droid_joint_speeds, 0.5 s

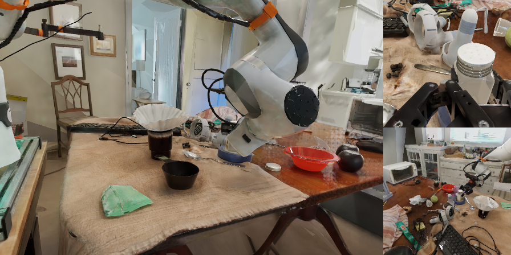R joints -33 49 3 -93 66 103 41, 640 -115 80, 32 88 -36, 93 -36 -5, 43. Camera 199 -655 243, 46 86 -22, 89 -45 6

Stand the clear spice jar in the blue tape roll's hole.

[0.00, 0.03, 0.00, 0.02, 0.01, 0.00, -0.02, 0.96]
